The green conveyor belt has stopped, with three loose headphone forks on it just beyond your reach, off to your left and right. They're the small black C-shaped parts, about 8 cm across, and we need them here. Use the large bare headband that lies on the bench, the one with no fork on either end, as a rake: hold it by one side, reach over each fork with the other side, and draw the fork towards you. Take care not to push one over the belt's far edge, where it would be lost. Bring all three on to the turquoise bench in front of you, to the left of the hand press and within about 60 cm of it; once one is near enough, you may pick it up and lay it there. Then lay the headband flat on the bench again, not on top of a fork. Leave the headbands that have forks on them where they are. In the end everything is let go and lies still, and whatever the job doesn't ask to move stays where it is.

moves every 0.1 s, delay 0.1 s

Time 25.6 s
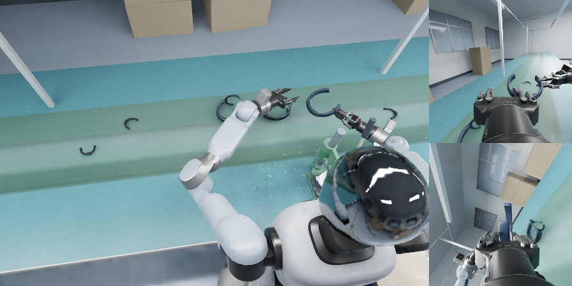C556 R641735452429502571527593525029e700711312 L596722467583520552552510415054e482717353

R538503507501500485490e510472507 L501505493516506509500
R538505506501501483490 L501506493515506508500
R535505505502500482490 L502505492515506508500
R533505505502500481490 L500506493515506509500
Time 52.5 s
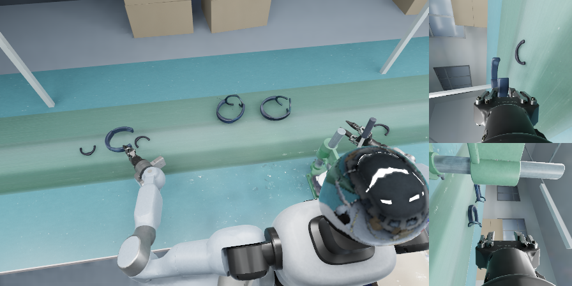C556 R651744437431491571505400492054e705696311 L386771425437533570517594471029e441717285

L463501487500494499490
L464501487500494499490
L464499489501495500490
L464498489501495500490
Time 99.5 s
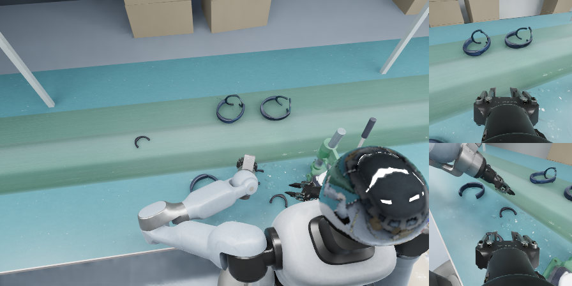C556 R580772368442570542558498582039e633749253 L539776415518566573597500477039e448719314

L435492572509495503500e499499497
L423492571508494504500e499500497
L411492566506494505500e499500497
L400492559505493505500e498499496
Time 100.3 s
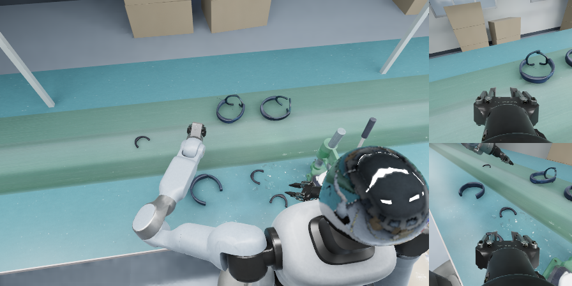C556 R580772368442570542558498582039e633749253 L474769462503554584598513488039e447719311

L385511496495491500500e498499496
L392514484494491498500e498499496
L401518474493491496500e498500496
L413520468493492494500e499500497
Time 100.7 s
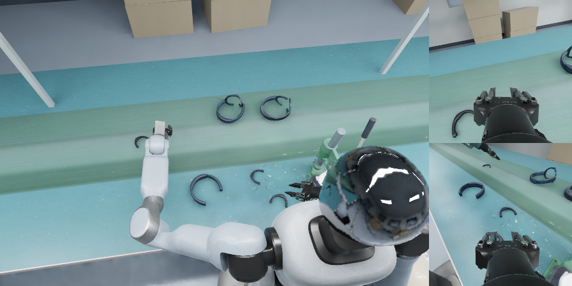C556 R580772368442570542558498582039e633749253 L431772460495560580599512497039e446719310

L425521463493493494500e499500497
L437521462493493493500e499499497
L452519465494494493500e499499498
L464516470496495494500e499500498
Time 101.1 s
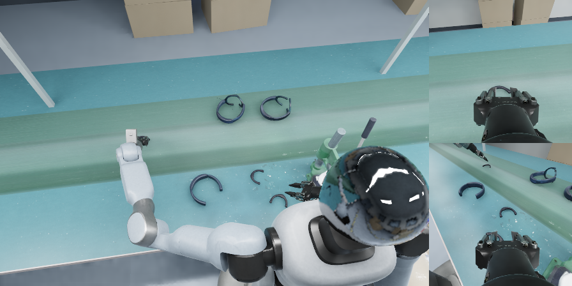C556 R580772368442570542558498582039e633749253 L403780447494568573600504505039e445719309

L475511478497496495500e499500498
L486508486498498497500e500500499
L495502495e500500500
hold
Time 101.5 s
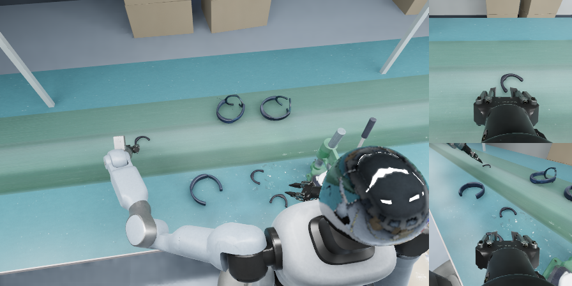C556 R580772368442570542558498582039e633749253 L394784439495571570600499509039e445719308

hold
L500498501
L500498502
L500498501
hold
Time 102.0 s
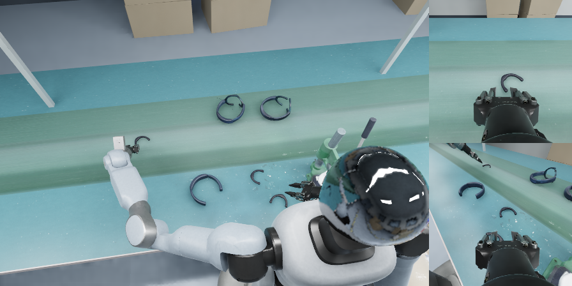C556 R580772368442570542558498582039e633749253 L394784439495571570600498509039e445719308

hold
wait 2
L499504507500499500500
L498508515500498500500
L500511518500497499500
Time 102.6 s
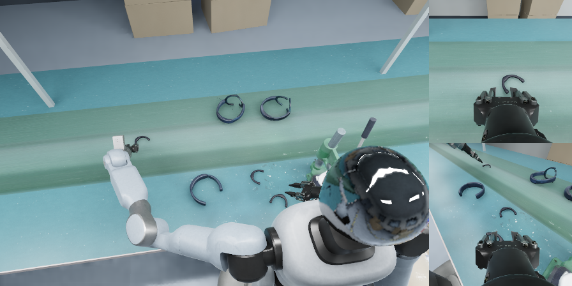C556 R580772368442570542558498582039e633749253 L394785441494571571599498510039e446719310

L498511515
L496509511
L498508508499498500500
L499509505
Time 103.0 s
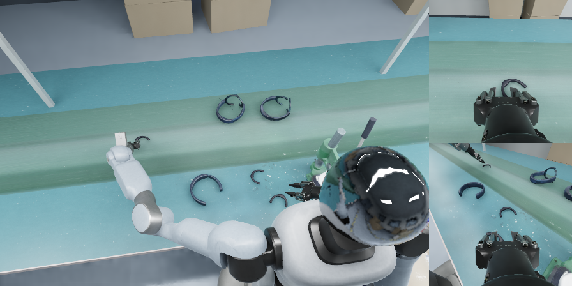C556 R580772368442570542558498582039e633749253 L393788447493570571599498512039e449718319

L500508504
L500507504
L500504502
L501505502
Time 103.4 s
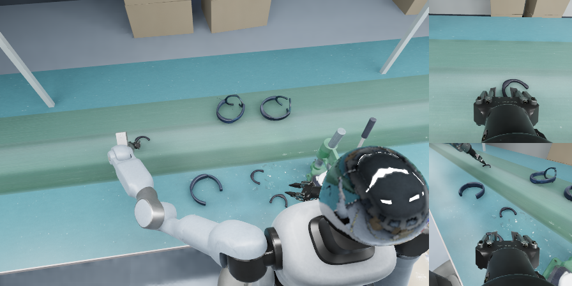C556 R580772368442570542558498582039e633749253 L393790448492571570599498514039e451718323

L501506501
L502508502
L502506502
L501503501
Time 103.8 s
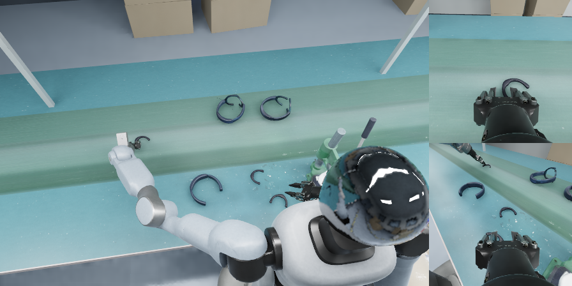C556 R580772368442570542558498582039e633749253 L393792449492571570599498514039e452718324

hold
hold
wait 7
L500501500500500500495
L500502500500500500495
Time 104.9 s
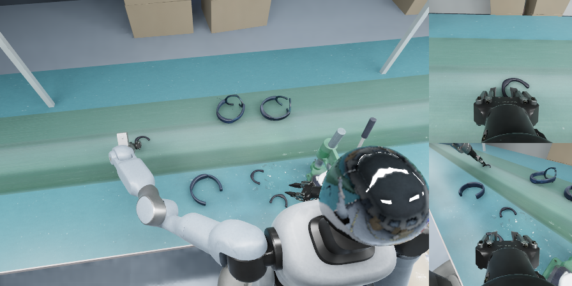C556 R580772368442570542558498582039e633749253 L393792449492571570599498513038e452718325

L500502500500499500492
L500500500500499500492
L501500500500500500492
L500500499500500500492
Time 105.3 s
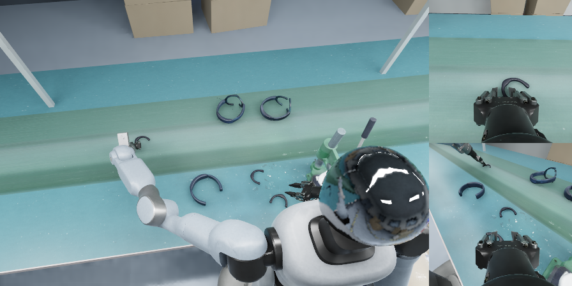C556 R580772368442570542558498582039e633749253 L393793449492571570599498514030e452718325

L499500499500500500492
L499500499500500500492
L498500499500500500492
L498500499500500500492
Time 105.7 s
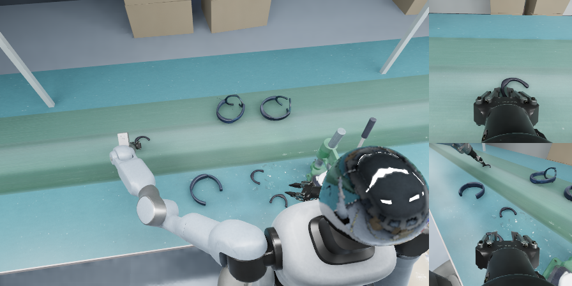C556 R580772368442570542558498582039e633749253 L393793449492571570599498514020e452718325

L499500500500500500492
L500499500500500500493
L500499500500500500494
L500500500500500500495
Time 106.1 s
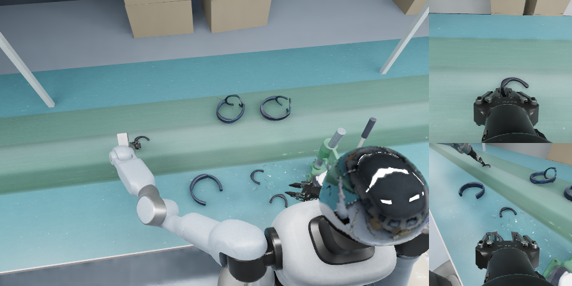C556 R580772368442570542558498582039e633749253 L393793449492571570599498514013e452718325

L500501500500500500495
L500501500500500500506
hold
hold
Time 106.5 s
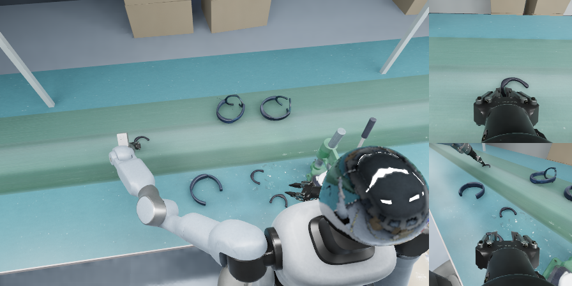C556 R580772368442570542558498582039e633749253 L393793449492571570599498514013e452718325

L501497501
L501495501
L500496500
L498499498
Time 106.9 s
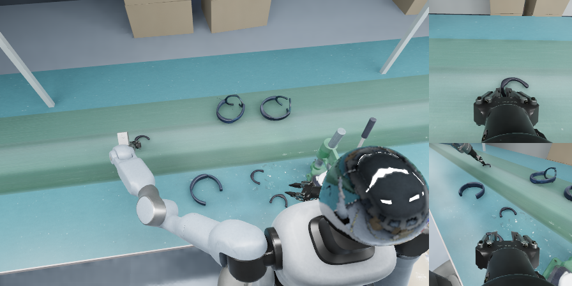C556 R580772368442570542558498582039e633749253 L393792449492571570599498513013e452718325

L499501498
hold
hold
hold
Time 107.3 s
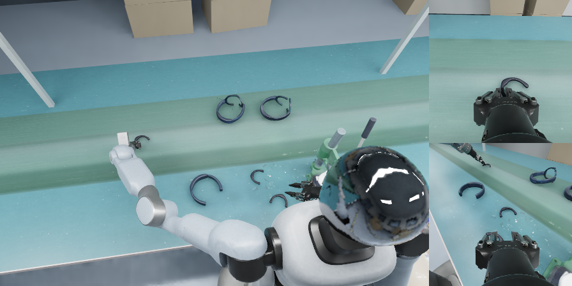C556 R580772368442570542558498582039e633749253 L393792449492571570599498513013e452718324

hold
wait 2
L503495499
L506491498
L513492498
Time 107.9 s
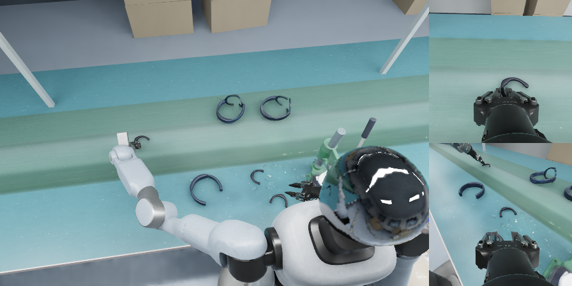C556 R580772368442570542558498582039e633749253 L393791448491571570599498514013e451719322

L521496498
L525500496
L525498497
L524498496
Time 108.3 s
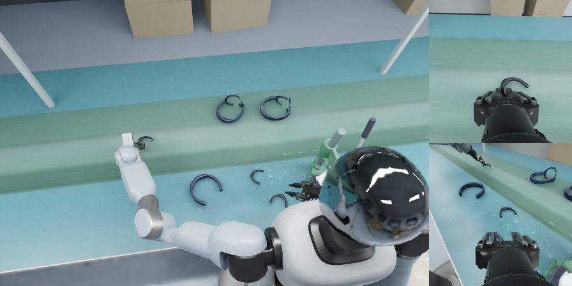C556 R580772368442570542558498582039e633749253 L400790446491571570599498515013e450722314

L524498497e495503481
L524499496e494500482
L524500494
L527501494
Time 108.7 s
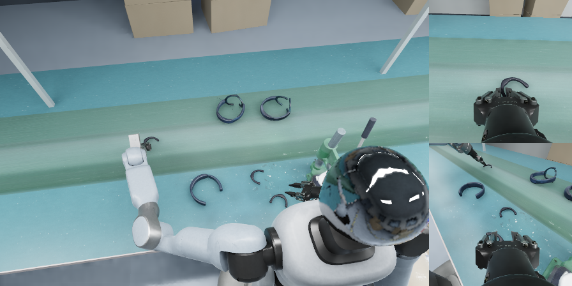C556 R580772368442570542558498582039e633749253 L408789444491571570599498515013e448724307

L527499495
L526498496
L528499495e494496486
L530499495e493494486
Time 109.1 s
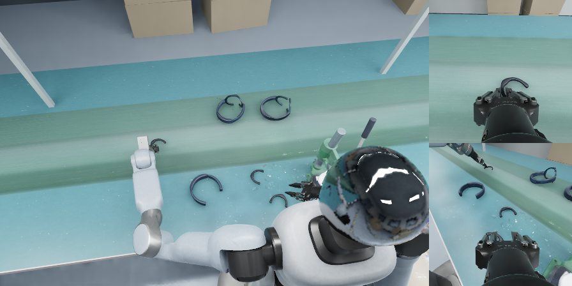C556 R580772368442570542558498582039e633749253 L420789441491571570599497515013e448727300

L530500494
L532501494
L532500494500500500500
L533499495501499499500e496496491
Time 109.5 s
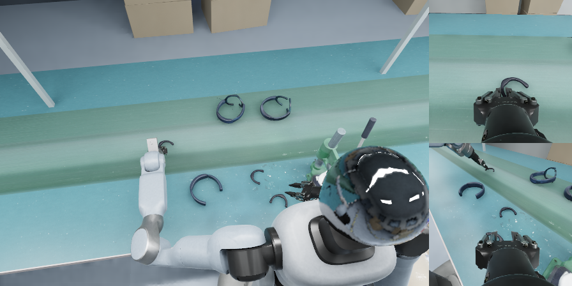C556 R580772368442570542558498582039e633749253 L428790439490571570599499515013e447726296

L535500496e493492493
L530500494500500501500
L533500494
L535501494500500500500e498497497
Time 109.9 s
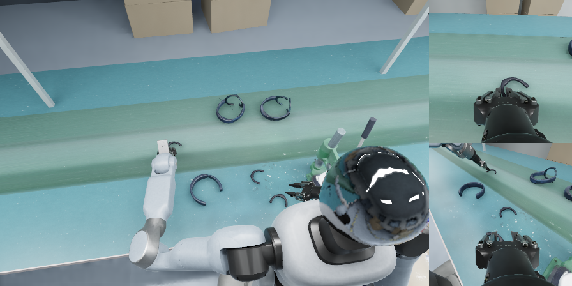C556 R580772368442570542558498582039e633749253 L440789436489571570599498517013e446726292

L533500494e495493499
L531499495500500500500
L532498495
L534501494500499499500e498497502
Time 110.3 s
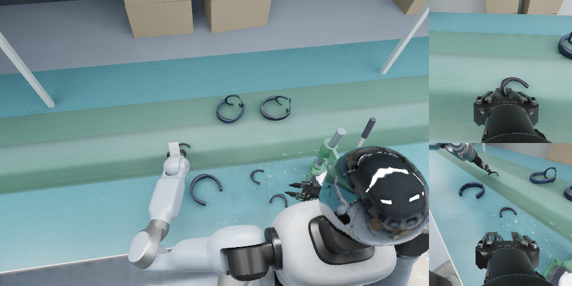C556 R580772368442570542558498582039e633749253 L452789433488571569598498518013e446725291

L533500495e496494504
L531498495501500501500
L531498495
L535501494500500499500
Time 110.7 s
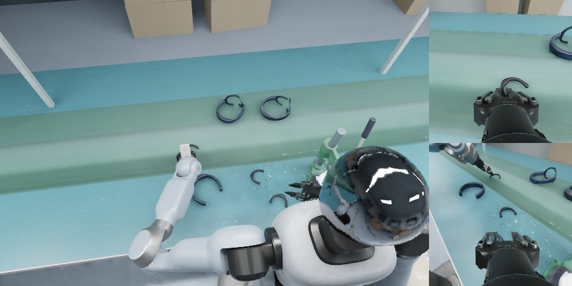C556 R580772368442570542558498582039e633749253 L463789431486571570598499521013e446725292

L534502494500499499500e501500508
L534501494e499497509
L531499494500500500500
L531498495
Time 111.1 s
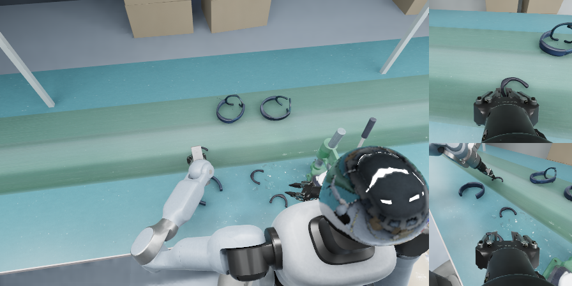C556 R580772368442570542558498582039e633749253 L475790428485571569597498522013e447727294

L534499495500499499500
L533501493e506506510
L534501493e505504511
L531499493501500500500
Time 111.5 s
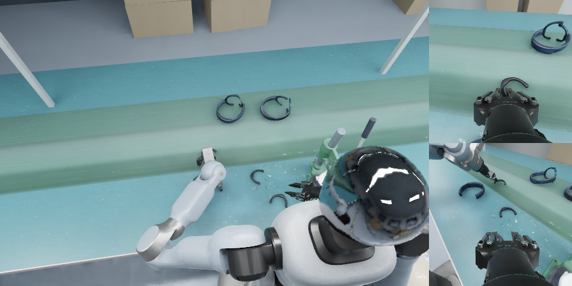C556 R580772368442570542558498582039e633749253 L486790425484571568597498524013e450730296

L532499493
L532501489500499500500
L530501487
L530500485e506505504
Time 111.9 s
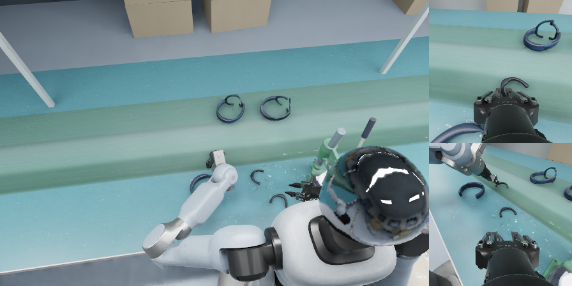C556 R580772368442570542558498582039e633749253 L497789421482571568597499526013e454734298

L528500484e504504503
L526499482
L525499481
L524502477
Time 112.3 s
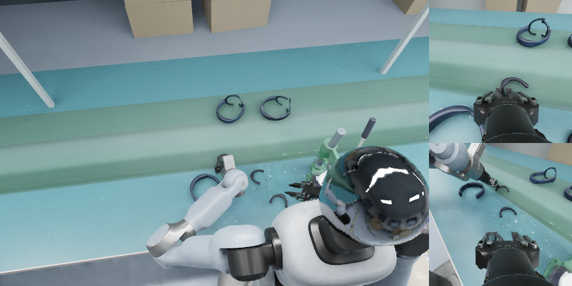C556 R580772368442570542558498582039e633749253 L506789414482571569597499526013e456737298

L523501476
L522501475
L521500478
L515500486
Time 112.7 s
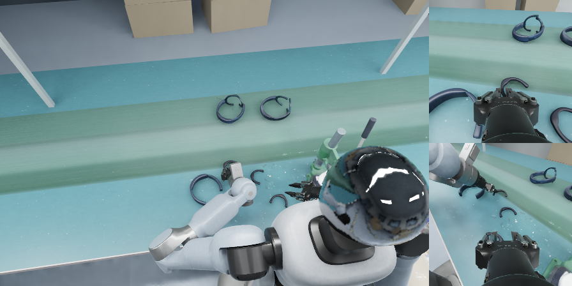C556 R580772368442570542558498582039e633749253 L514789405482571569597499526013e458739295

L512500488e508508491
L510501488e509509490
L512502487
L508500492
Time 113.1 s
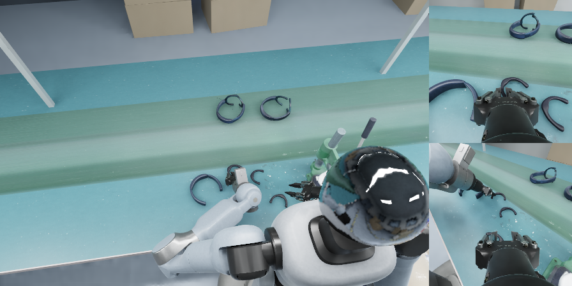C556 R580772368442570542558498582039e633749253 L518790400483571569597499526013e460741292

L508502493
L507503494
L506504494e508507491
L505502496e509508491
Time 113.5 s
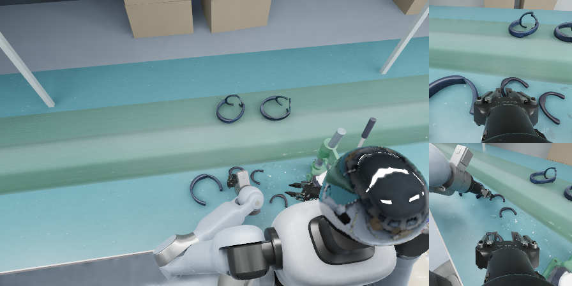C556 R580772368442570542558498582039e633749253 L520790397483571569597499526013e461743290

L504503496
L504502497
L505503497
L505503497
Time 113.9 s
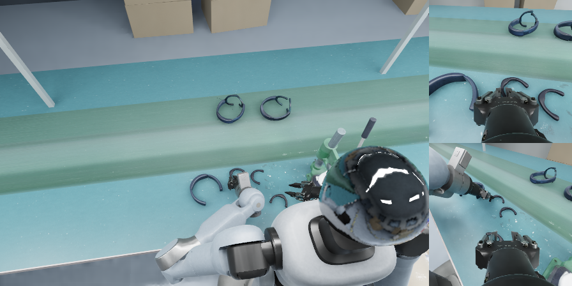C556 R580772368442570542558498582039e633749253 L520791396483571569597499526013e463744287

L504502498e507505494
L503501499e507505494
L502501500
hold
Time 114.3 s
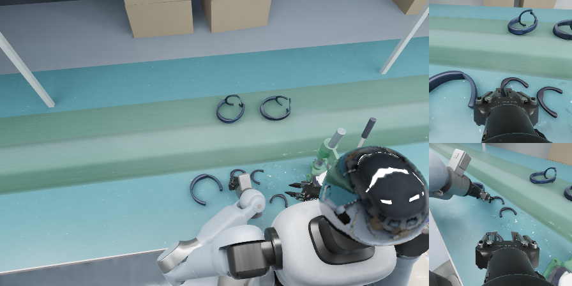C556 R580772368442570542558498582039e633749253 L521792395483571568597499526013e464745286

hold
hold
L501500500500499499525
L501500500500499499525
L500500500500499500519
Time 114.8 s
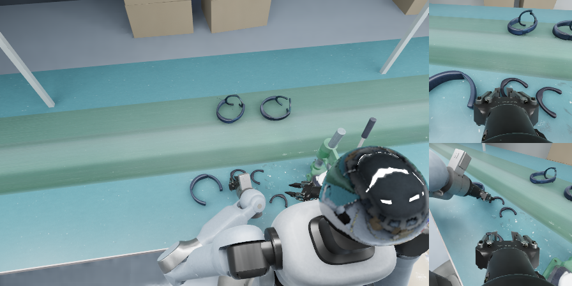C556 R580772368442570542558498582039e633749253 L522792395483571569597498526032e465746286

L499500500500500500506
hold
hold
hold
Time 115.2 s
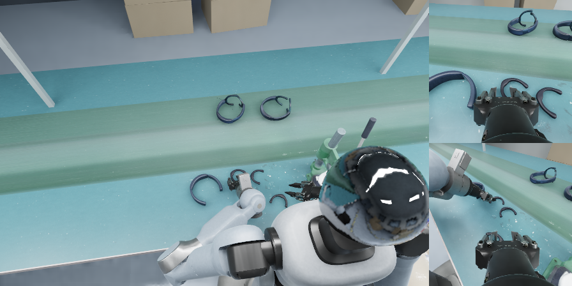C556 R580772368442570542558498582039e633749253 L521792395483571569597498526037e465746286

hold
L500490499
L500480498
L500467499
L499461499e502502503
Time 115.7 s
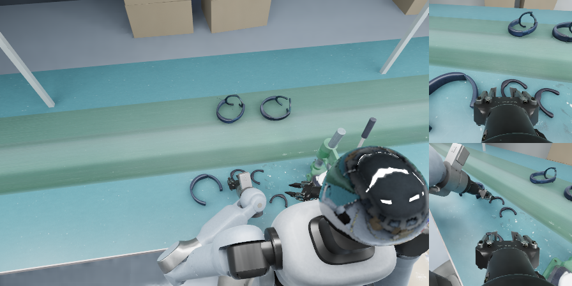C556 R580772368442570542558498582039e633749253 L521787394483572568596498526037e465745286

L495456498e499499504
L493456496
L490458497
L491463498
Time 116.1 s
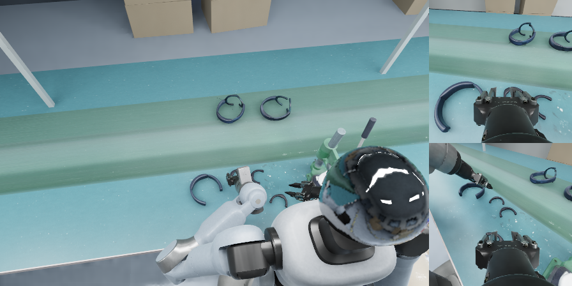C556 R580772368442570542558498582039e633749253 L518771393483571568597498526037e466746286

L496483495e542525472
L498496497
hold
hold
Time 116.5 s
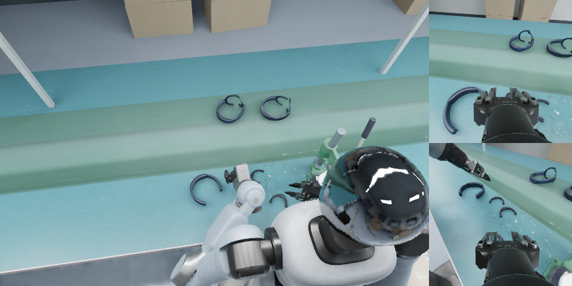C556 R580772368442570542558498582039e633749253 L517764392484570569597497526037e477753278

hold
hold
hold
hold
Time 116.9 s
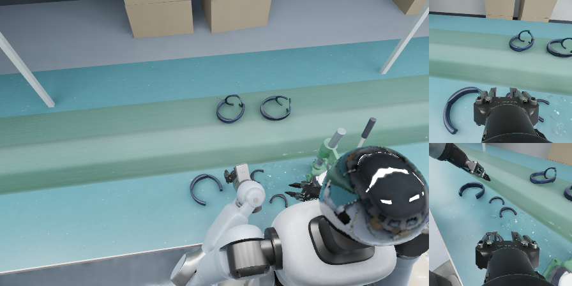C556 R580772368442570542558498582039e633749253 L517764392484570569597497526037e477753278

hold
hold
hold
hold
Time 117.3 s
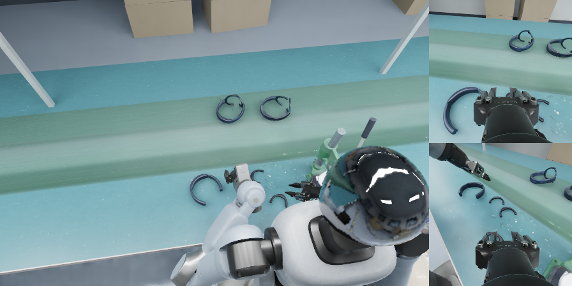C556 R580772368442570542558498582039e633749253 L517764392484570569597497526037e477753278

hold
hold
hold
hold
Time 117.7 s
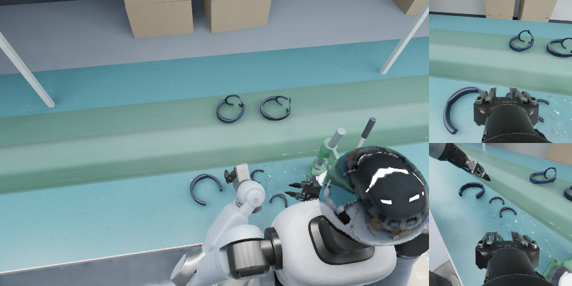C556 R580772368442570542558498582039e633749253 L517764392484570569597497526037e477753278

done
